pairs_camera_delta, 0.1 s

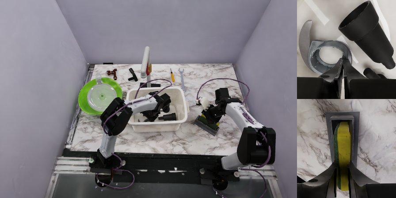R 360 127 970, -25 33 91, 63 -66 41, 13. L 12 129 1029, -28 33 90, 64 -64 43, 4. Camera 974, -3 -53 -85

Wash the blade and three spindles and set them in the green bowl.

R: position x=-4 y=-4 z=-26 rotation rx=-2.6 ry=-1.0 rz=+1.1 grip=-13 | L: position x=+4 y=-32 z=-47 rotation rx=+2.1 ry=+2.6 rz=+5.5 grip=-4
